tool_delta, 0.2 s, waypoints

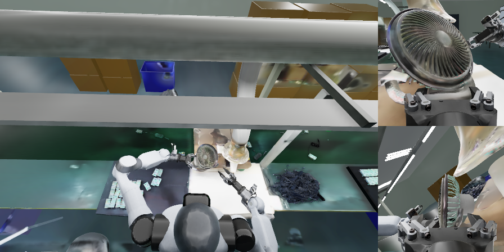R 254 1007 439, -64 -3 77, 60 60 53, 90. L 117 1096 538, 97 20 -11, -11 1 -99, 77. Camera 1155, 2 77 64, 100 -2 0

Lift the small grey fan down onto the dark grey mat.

R498499504501500501500 L493500497494499500469
